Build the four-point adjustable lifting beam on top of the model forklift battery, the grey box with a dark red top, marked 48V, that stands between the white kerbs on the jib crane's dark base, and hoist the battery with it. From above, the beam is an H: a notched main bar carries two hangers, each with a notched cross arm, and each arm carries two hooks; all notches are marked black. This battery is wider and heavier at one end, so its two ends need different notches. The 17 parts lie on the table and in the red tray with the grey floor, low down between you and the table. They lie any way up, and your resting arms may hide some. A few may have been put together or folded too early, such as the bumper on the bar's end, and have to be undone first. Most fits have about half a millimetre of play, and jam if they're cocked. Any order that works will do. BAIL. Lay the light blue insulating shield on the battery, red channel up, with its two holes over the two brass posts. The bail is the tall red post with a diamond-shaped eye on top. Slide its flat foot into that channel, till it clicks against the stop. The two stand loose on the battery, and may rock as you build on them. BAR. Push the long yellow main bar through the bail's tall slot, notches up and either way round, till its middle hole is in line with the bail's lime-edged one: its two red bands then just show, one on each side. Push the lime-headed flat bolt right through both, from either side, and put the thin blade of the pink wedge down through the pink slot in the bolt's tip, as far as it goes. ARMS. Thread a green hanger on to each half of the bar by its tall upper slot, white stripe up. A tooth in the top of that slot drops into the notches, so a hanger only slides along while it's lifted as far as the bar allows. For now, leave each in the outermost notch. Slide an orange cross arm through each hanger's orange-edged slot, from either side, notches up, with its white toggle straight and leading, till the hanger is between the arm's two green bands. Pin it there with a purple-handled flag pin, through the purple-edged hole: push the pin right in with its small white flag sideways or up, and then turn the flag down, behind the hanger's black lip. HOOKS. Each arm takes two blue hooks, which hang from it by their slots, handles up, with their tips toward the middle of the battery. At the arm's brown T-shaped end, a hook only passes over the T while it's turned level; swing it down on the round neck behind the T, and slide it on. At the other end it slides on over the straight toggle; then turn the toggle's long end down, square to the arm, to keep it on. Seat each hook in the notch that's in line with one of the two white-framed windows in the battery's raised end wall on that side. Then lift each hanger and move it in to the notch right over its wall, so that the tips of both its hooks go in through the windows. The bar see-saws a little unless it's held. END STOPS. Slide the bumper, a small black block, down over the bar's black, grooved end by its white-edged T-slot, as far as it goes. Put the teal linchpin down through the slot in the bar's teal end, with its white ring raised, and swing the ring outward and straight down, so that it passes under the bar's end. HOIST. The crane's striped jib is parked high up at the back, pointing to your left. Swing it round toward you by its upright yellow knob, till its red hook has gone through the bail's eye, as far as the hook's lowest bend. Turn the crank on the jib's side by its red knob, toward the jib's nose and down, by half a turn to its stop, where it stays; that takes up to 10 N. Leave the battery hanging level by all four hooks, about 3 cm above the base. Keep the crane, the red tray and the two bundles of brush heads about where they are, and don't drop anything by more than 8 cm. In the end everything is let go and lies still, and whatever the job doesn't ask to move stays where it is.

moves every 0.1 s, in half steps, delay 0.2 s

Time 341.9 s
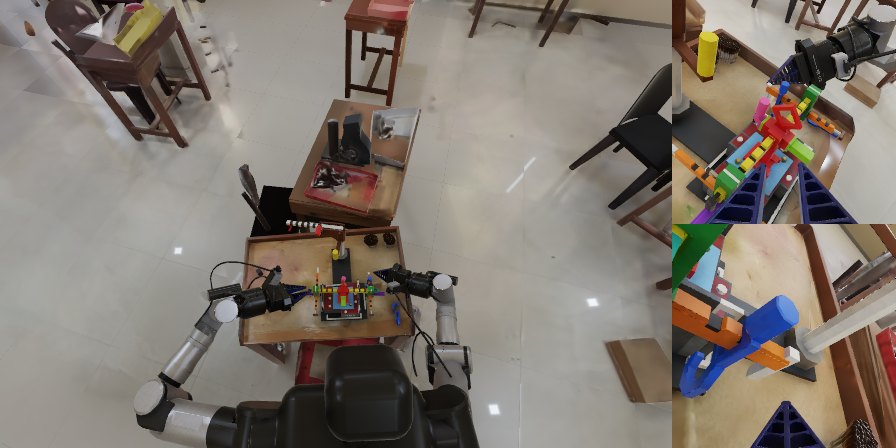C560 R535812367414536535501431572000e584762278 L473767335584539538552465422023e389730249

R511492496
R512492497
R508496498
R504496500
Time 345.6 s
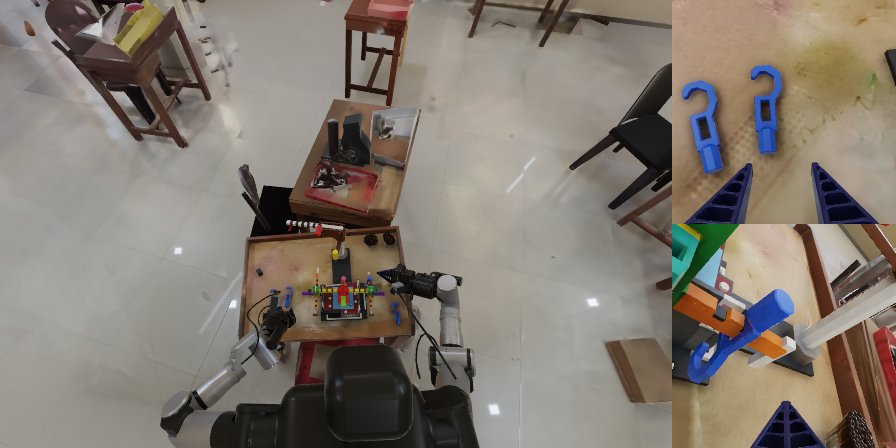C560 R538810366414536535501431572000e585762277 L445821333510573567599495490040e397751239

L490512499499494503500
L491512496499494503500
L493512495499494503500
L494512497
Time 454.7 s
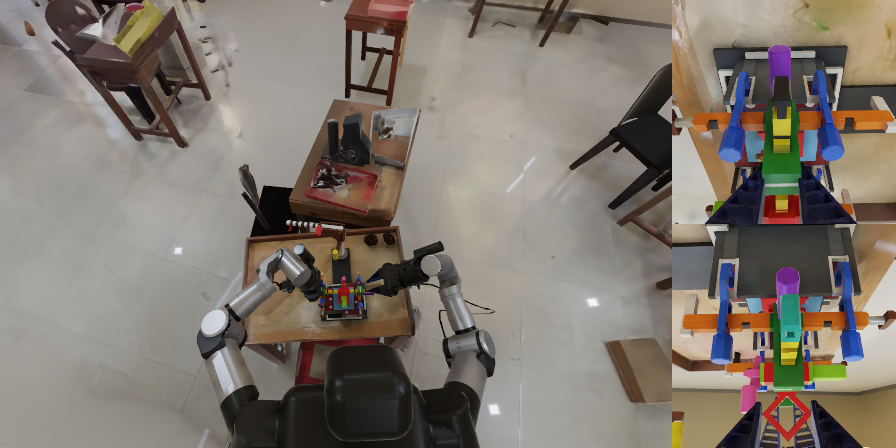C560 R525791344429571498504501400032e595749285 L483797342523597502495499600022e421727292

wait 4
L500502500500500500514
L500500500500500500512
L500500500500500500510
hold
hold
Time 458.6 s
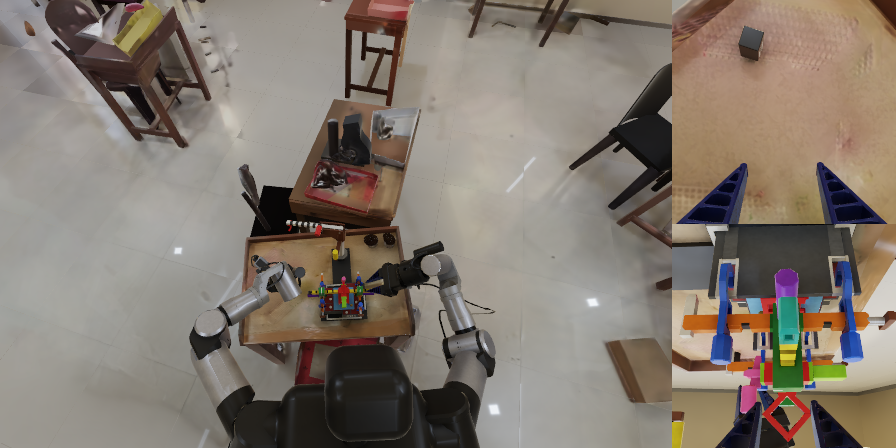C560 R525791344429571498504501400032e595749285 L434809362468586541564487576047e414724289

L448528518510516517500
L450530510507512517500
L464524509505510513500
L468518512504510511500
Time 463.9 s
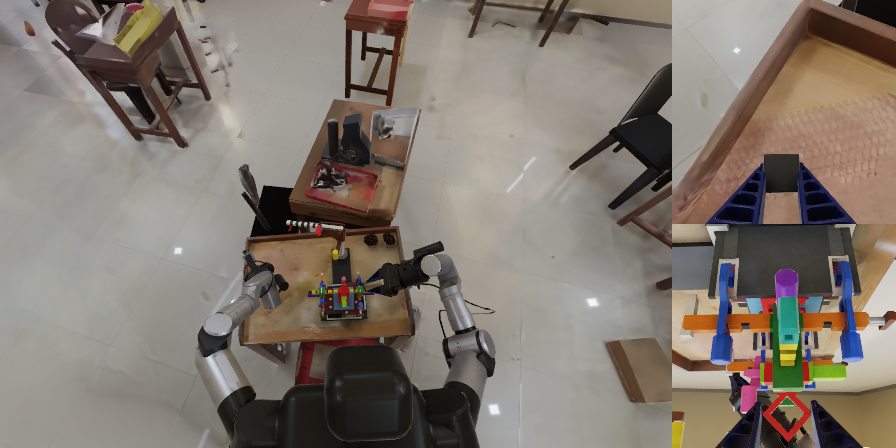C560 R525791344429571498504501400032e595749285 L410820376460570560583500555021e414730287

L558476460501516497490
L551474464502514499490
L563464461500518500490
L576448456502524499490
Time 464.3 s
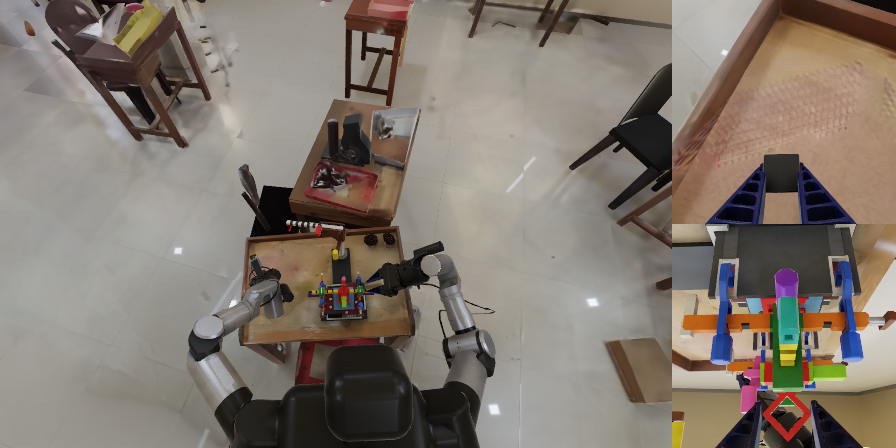C560 R525791344429571498504501400032e595749285 L419817368466570563588500548021e409726284

L586438457501526497490
L587440459501524497490
L588436465502524499490
L589436467502524499490
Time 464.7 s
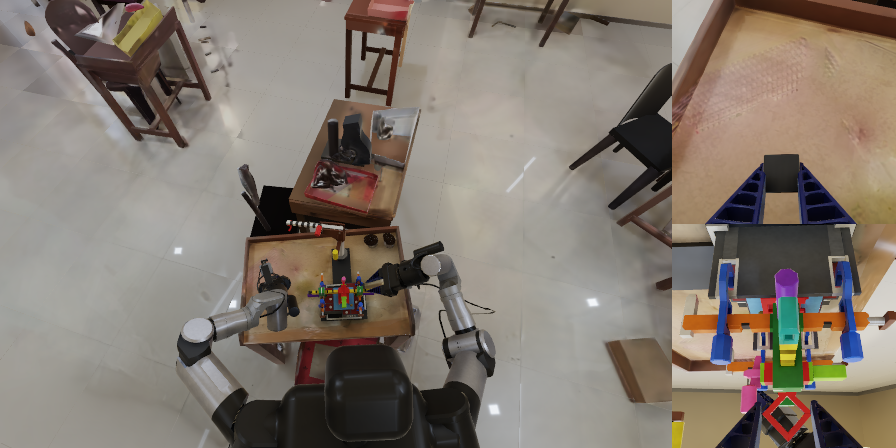C560 R525791344429571498504501400032e595749285 L434807360476570567594499534021e405720282

L585438472501522497490
L583442471501520497490
L571452475503516498490
L560466479502514499490
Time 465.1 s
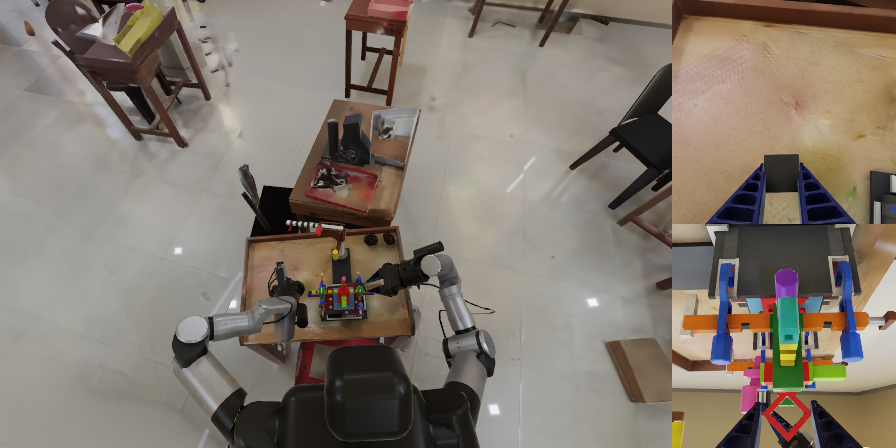C560 R525791344429571498504501400032e595749285 L451795353488570570598498519021e405715283

L542478485502510499490
L534482487502508499490
L530488485502508499490
L528490488502506499490
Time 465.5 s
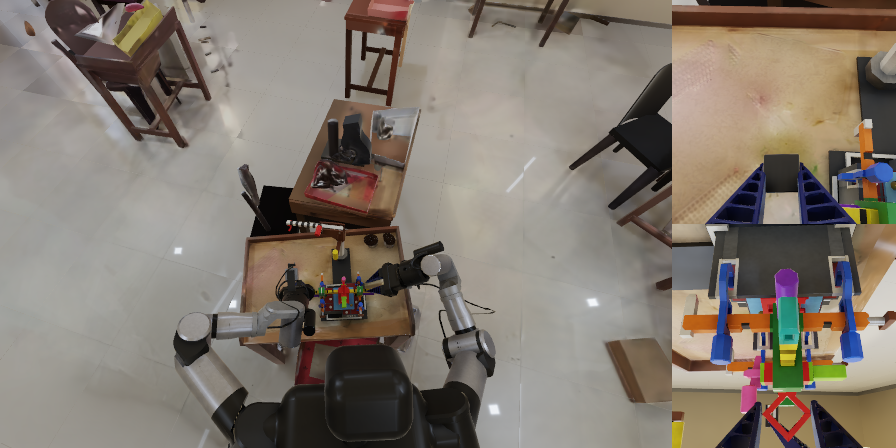C560 R525791344429571498504501400032e595749285 L462789348495570572599497510021e407713285

L522492490500504500490
L511494496
L509496495502504499490
L508500493
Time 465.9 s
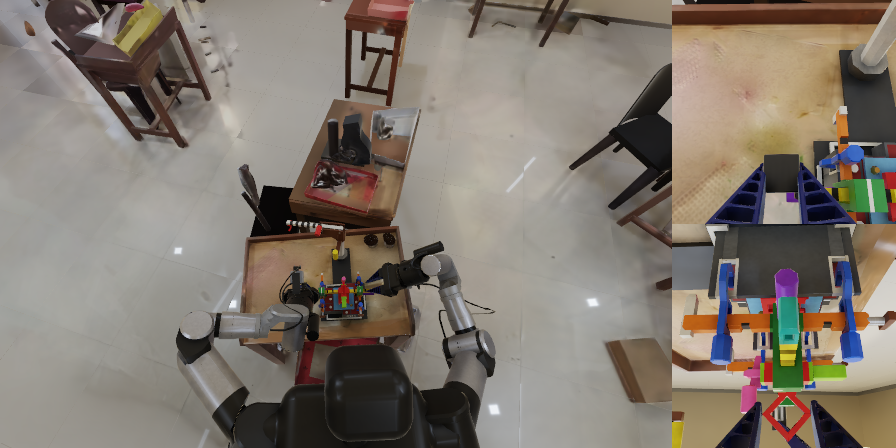C560 R525791344429571498504501400032e595749285 L467788346498570572600497506021e409713286

L508504491e505496504
L508504491500502500490e507496505
L509500492
L508500493
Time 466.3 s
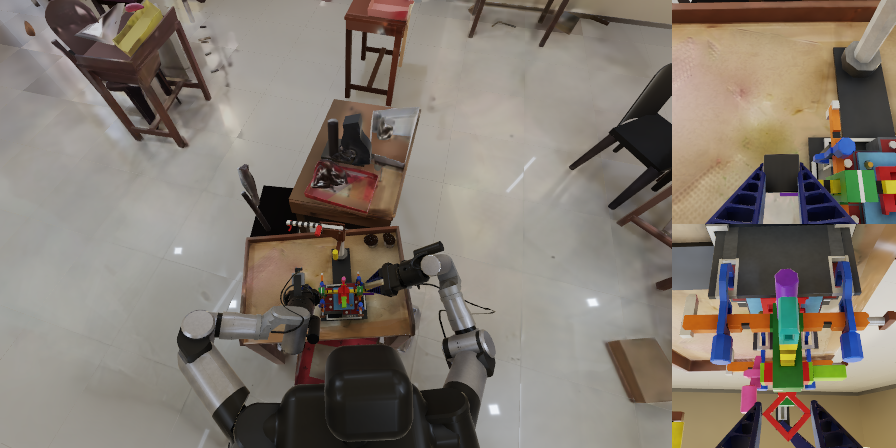C560 R525791344429571498504501400032e595749285 L468788344499569572600497504021e409713287

L507500496500502500490
hold
hold
hold
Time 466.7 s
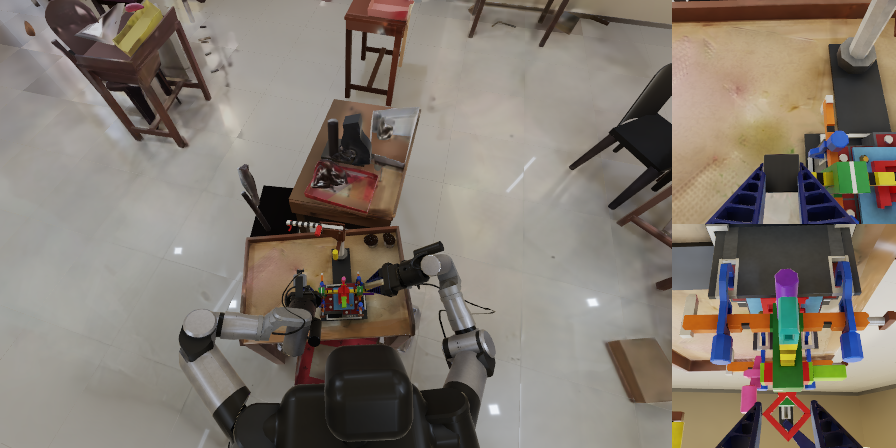C560 R525791344429571498504501400032e595749285 L470789343500569572600497503021e410713287

hold
L500502500
L500508500
L500512500
L500512500
L498506501
hold
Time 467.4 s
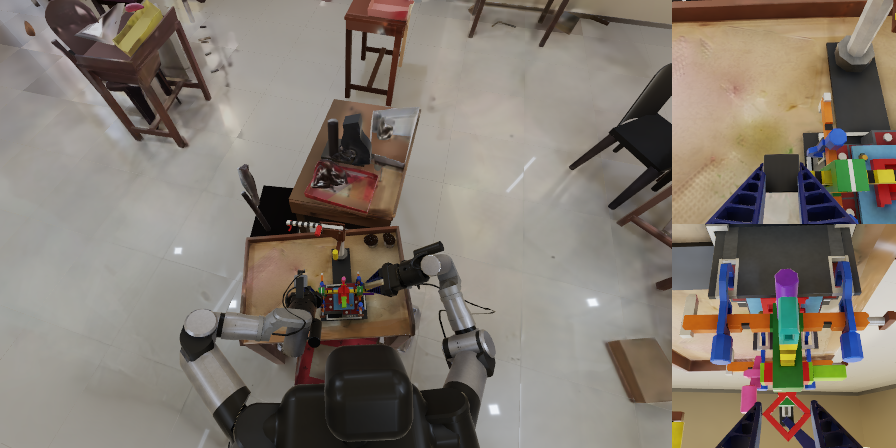C560 R525791344429571498504501400032e595749285 L470790343500569572600497502021e410714287

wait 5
L500504500
L500508500
L500512500497502499490
L500512500
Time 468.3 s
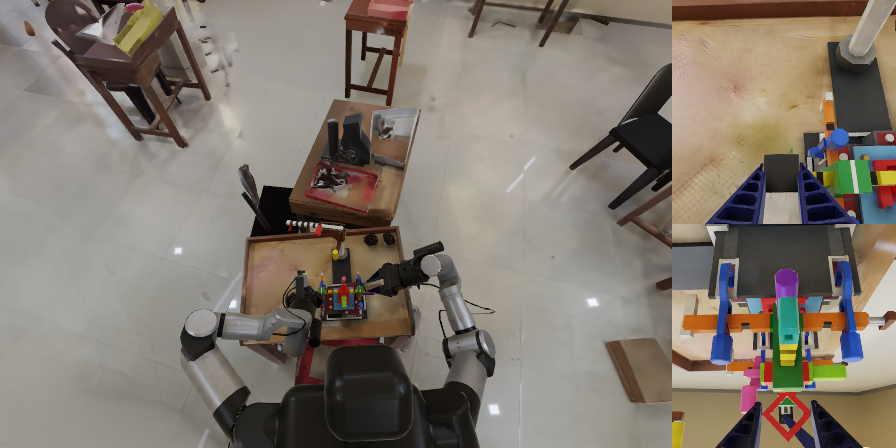C560 R525791344429571498504501400032e595749285 L470791343500569572600497503021e410714287

L497510499
L499512498
L500500500
L500500500
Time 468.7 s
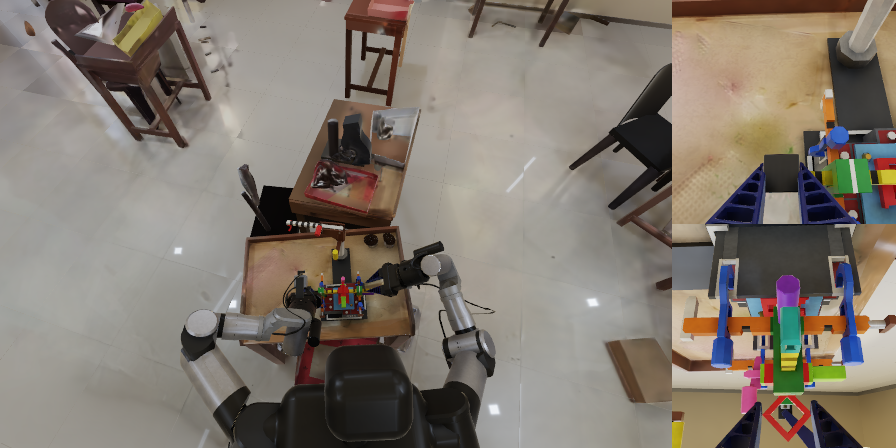C560 R525791344429571498504501400032e595749285 L470792344501570572600496502022e410715287

L500498500
hold
hold
hold
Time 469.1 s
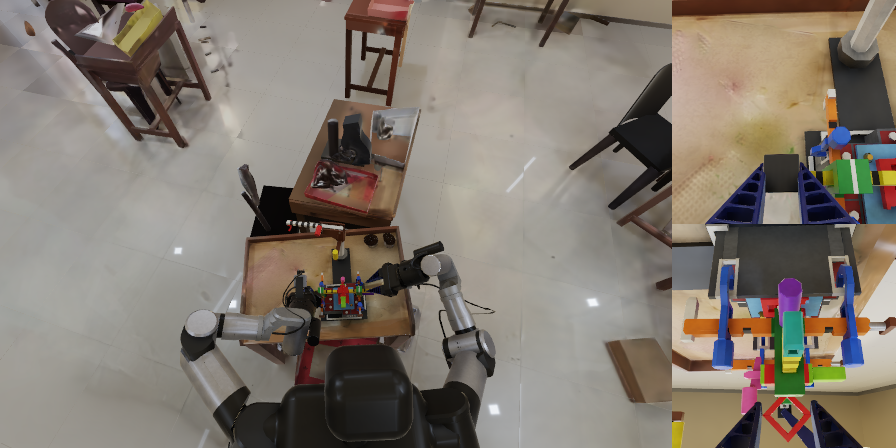C560 R525791344429571498504501400032e595749285 L469793344501570571600496502022e410715287

L499496498503502501490
L496492498
L496496498
hold
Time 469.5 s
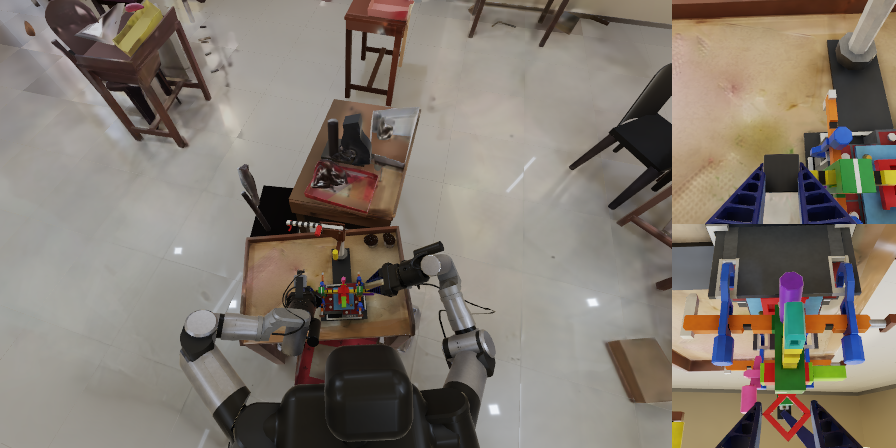C560 R525791344429571498504501400032e595749285 L469792344501569572600496501022e410715287

hold
hold
L502502499
L504508500
L504510500
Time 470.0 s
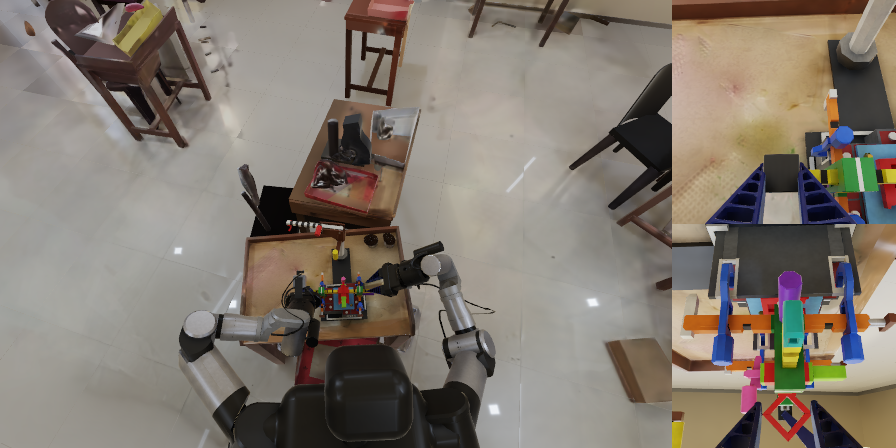C560 R525791344429571498504501400032e595749285 L469792344501569572600496501022e409715286

L500508500
L501508502
L501512502
L500514500
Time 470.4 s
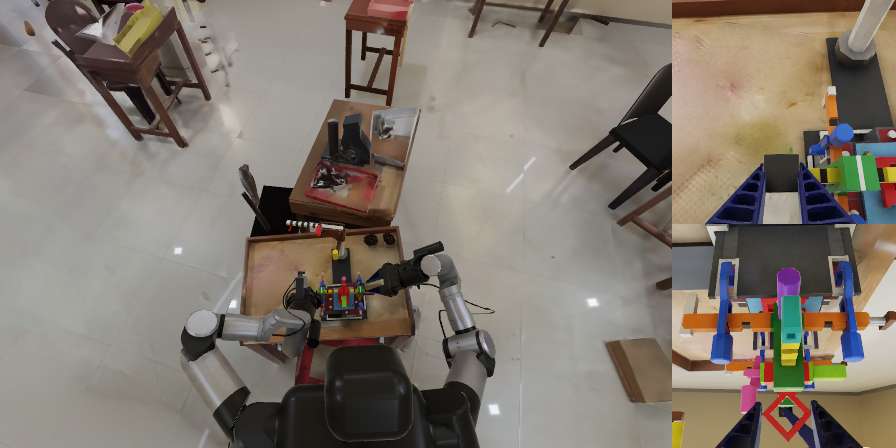C560 R525791344429571498504501400032e595749285 L470793344502569572600497501022e410716287

L500510500
L500510500
L500510500
L500514500
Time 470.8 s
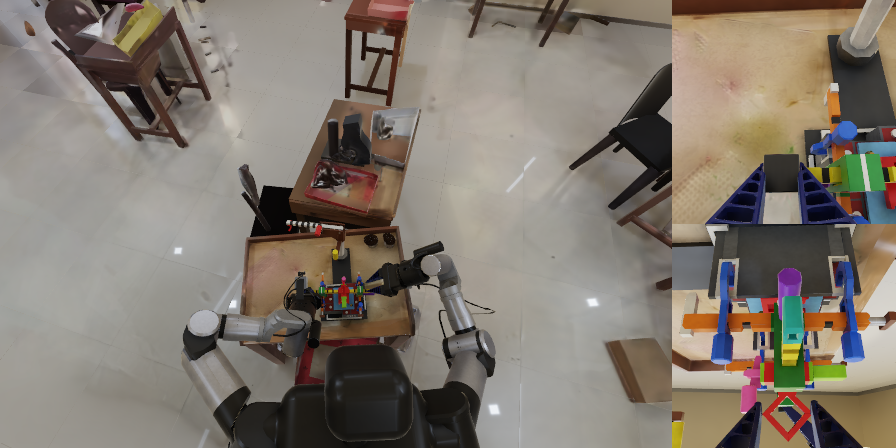C560 R525791344429571498504501400032e595749285 L470795344501569572600497501022e410717287

L500510500
L500506500
hold
hold
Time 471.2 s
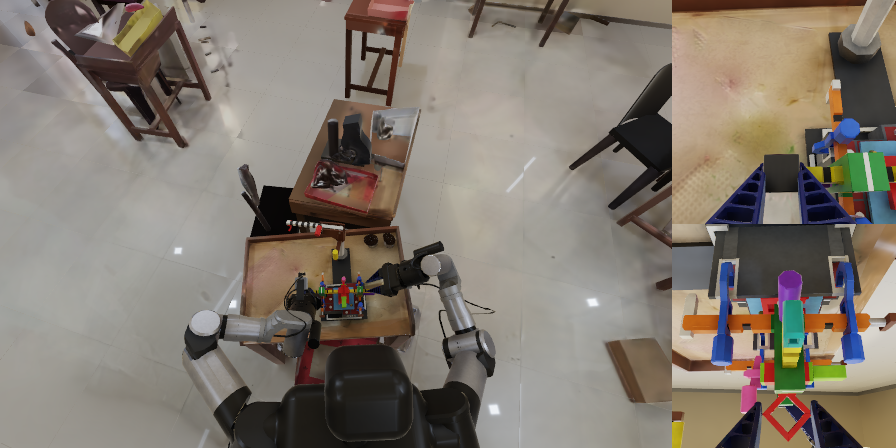C560 R525791344429571498504501400032e595749285 L470797344501569572600497501022e410718287

hold
R496484477504494500513 L502502499502500499514
R493470456509490499513 L502500499502502499512
R489466441513482499507 L501492490500502500510
R488468435516478500500 L499482482
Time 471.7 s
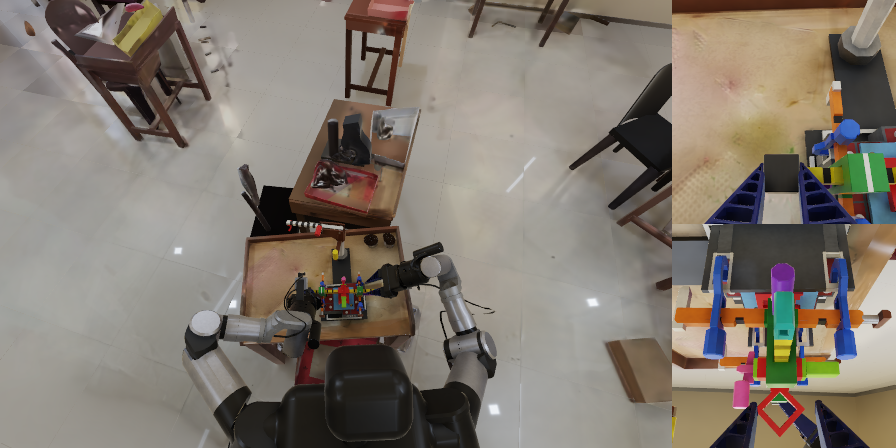C560 R525789341430571497506503400041e596750283 L470797344502569573600496501027e410718287

R493478456512484500500 L500482488
R495492459515482498500 L501472478
R494500450521474500500 L499460466
R495510447522470499500 L503470477
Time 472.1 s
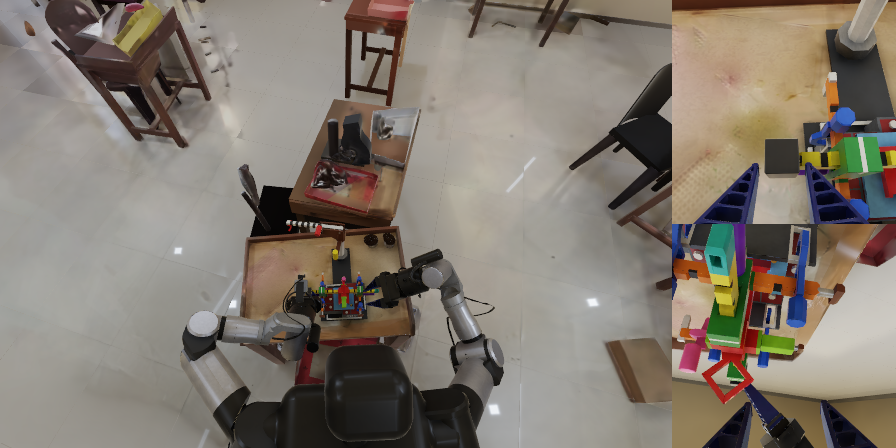C560 R523783331430571495519512403045e600751279 L470795341502569572600497501032e409717286

R495516452522470499500 L503488494
R497524455524470498500 L501496502
R498530457522470499500 L501496502
R499532462522470499500 L499496503
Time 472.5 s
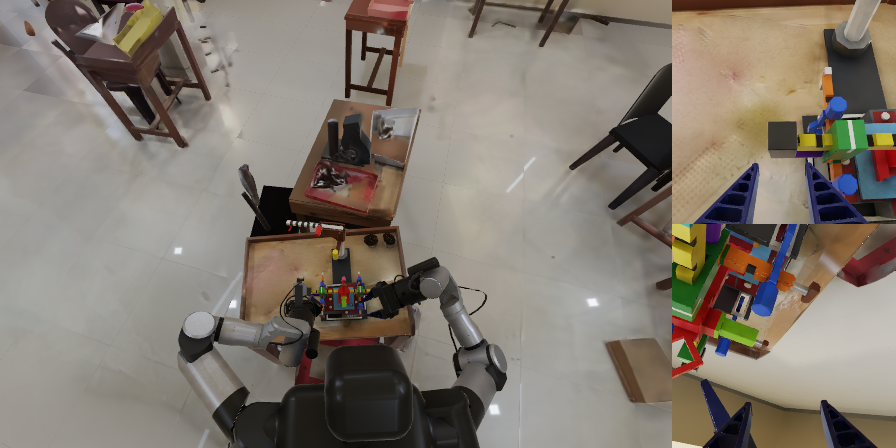C560 R521785321432573493539528412045e602753275 L470791337502569572600497501032e408715286

R498534464522470499500 L499496503
R498536464522470499500
R499538466522470499500e510504485
R502538467522470499500e510502485
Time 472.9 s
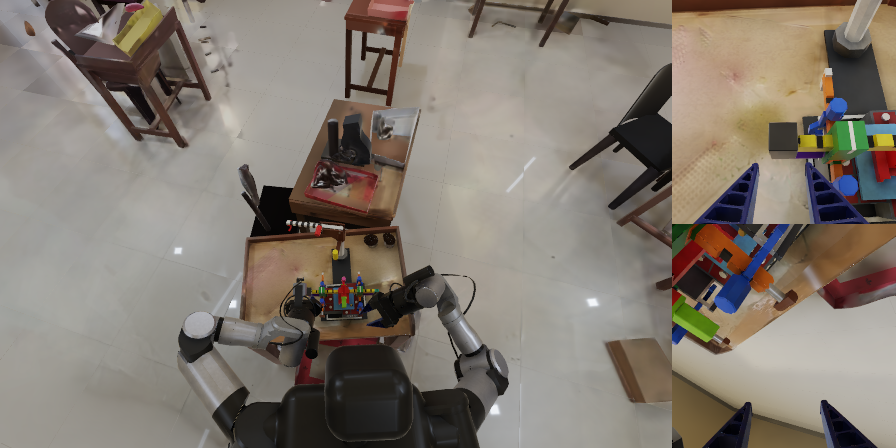C560 R521792314434575491558541430045e603755271 L470791337502569573600497501032e408715286

R504540467521470497500
R502540467521470497500
R503540468522470499500
R504542467522470499500
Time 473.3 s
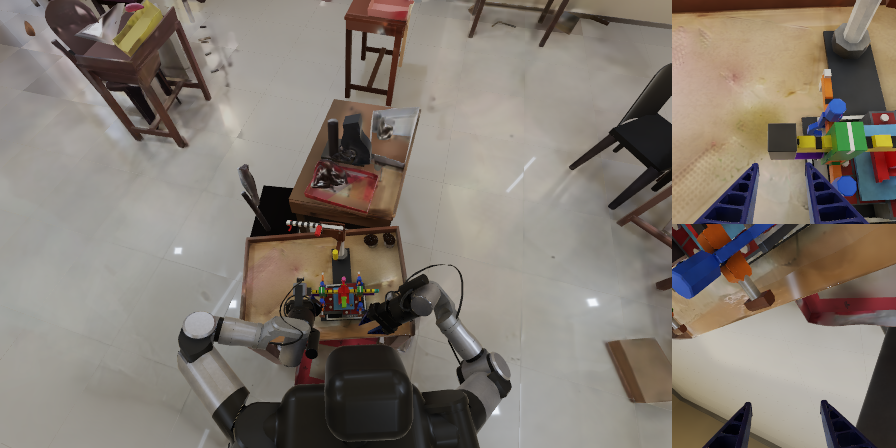C560 R521800307438577489571551452045e604756268 L470790337502569573600496501032e408715286

R504542467522472499500
R504542467522470499500
R504542467522470499500
R504542467522470499500
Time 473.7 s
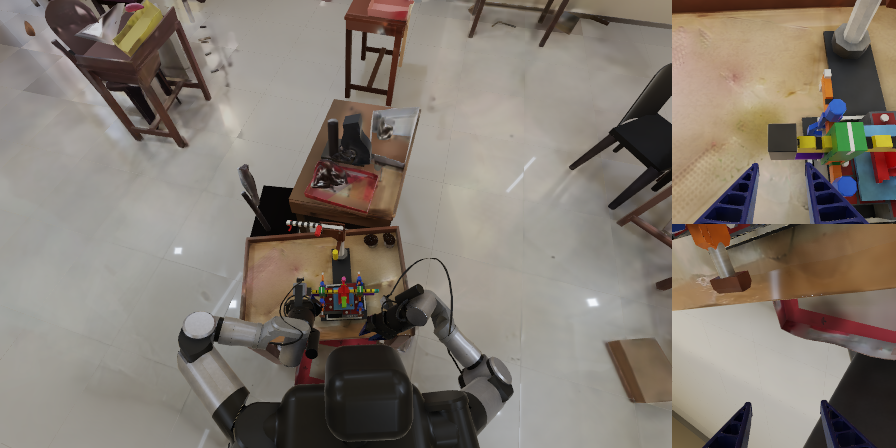C560 R522808301441580490580557478045e605758264 L470790337502569573600496501032e408715286

R506540466522470499500
R506540466521470497500
R504542467521470497500
R503542468522470499500
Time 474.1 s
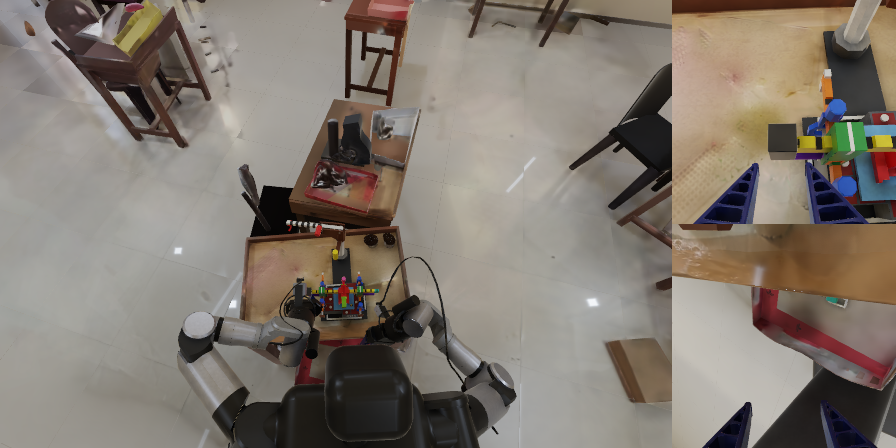C560 R523816296444582491582557507045e607759259 L470790337502569573600496501032e408715286

R504542467522470499500
R503542466521470500500
R502542467521470500500
R503542468522470499500
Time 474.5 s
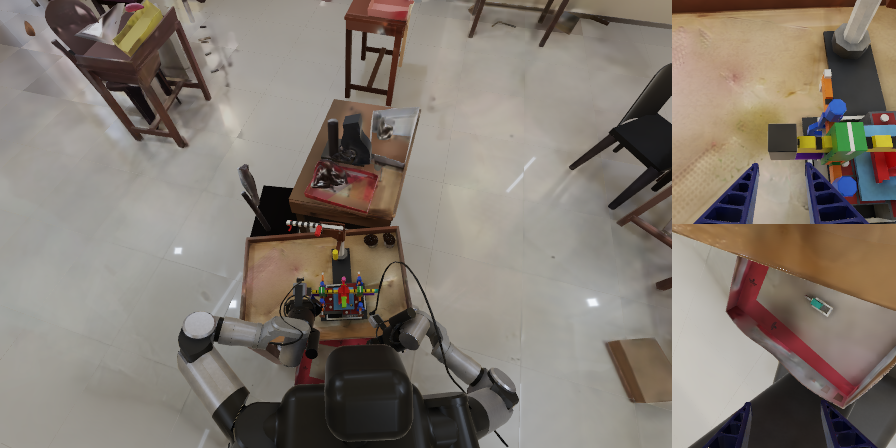C560 R524825290446584493578552534045e608759255 L470790337502569573600496501032e408715286

R501542469522470499500
R498544469522470499500
R496546470522470499500
R495548471520470498500
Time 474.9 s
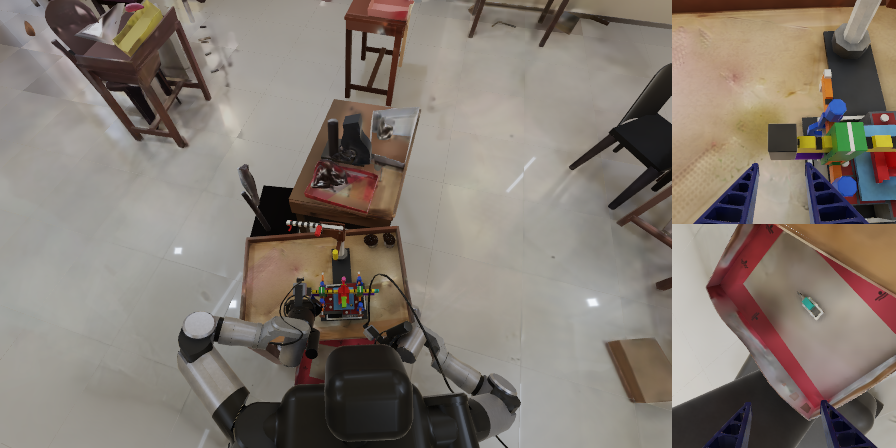C560 R524834285448586496568544559045e608760251 L470790337502569573600496501032e408715286

R494552473520470498500
R491556477522470499500
R490558478522472499500
R485564481520472498500
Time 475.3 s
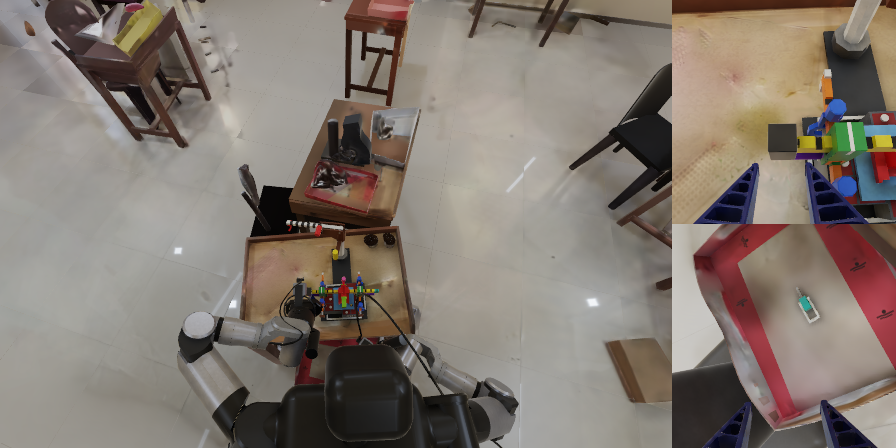C560 R523843281450587500553531579045e607762248 L470790337502569573600496501032e408715286

R480570486520470498500
R479570496520472498500
R479570503518476499500
R481558504513482499500
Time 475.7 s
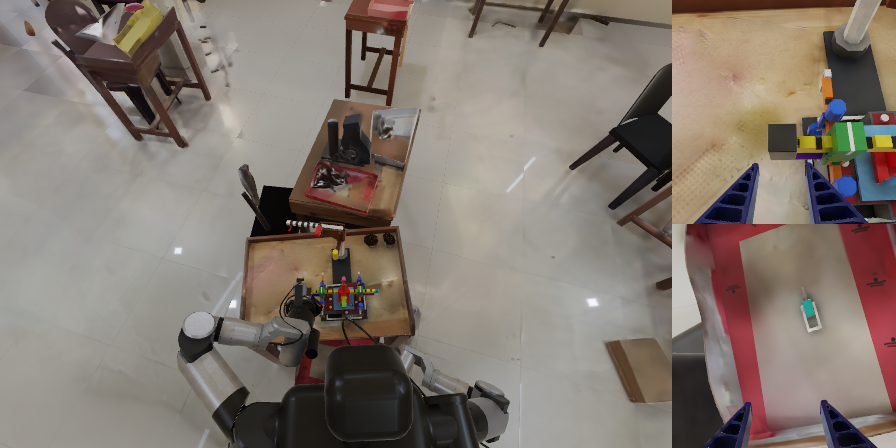C560 R519857278450587503534517592045e602765246 L470790337502569573600496501032e408715286

R481556511511486498500
R478554517511488498500
R482546517508490498500
R487538514503494498500
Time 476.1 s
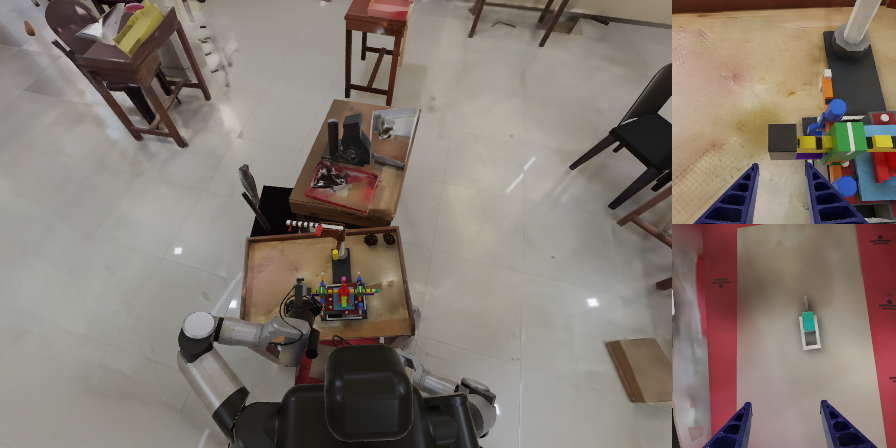C560 R514868280450586505522507597045e595769249 L470790337502569573600496501032e408715286

R487532514503496498500
R488528511503496498500
R491522508502494499500
R496512505
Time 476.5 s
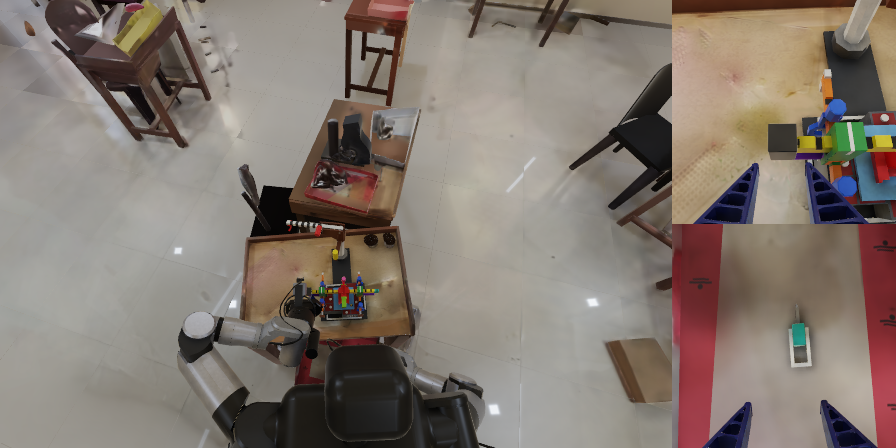C560 R511876283450587506518503598045e589772252 L470790337502569573600496501032e408715286

R499510505502498499500
R495512503
R495512503503498501500
R496510505
